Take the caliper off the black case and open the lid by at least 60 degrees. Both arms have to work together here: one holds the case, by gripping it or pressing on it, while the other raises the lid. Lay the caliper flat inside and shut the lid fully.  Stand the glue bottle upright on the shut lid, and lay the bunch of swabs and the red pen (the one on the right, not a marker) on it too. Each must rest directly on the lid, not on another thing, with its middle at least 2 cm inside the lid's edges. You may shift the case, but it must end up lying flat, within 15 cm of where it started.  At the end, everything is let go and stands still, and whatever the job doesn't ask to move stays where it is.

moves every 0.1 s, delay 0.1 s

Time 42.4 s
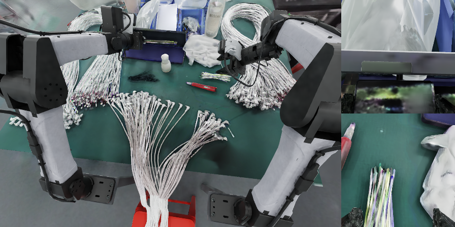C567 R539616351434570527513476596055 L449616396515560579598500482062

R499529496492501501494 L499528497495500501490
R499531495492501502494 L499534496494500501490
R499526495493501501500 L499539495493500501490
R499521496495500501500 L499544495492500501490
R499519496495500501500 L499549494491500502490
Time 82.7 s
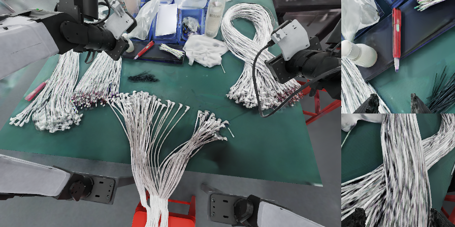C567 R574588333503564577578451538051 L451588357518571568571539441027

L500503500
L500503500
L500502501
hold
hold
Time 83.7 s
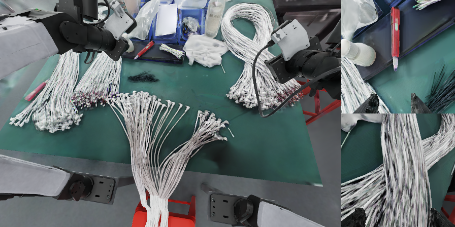C567 R574588333503564577578451538051 L451589357518572567570538440027

hold
hold
hold
hold
hold
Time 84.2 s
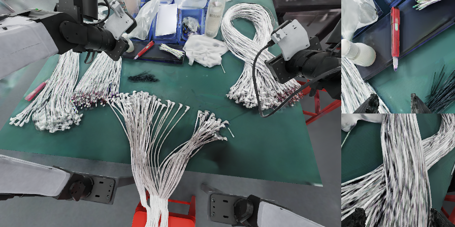C567 R574588333503564577578451538051 L451589357518572567570538440027

done
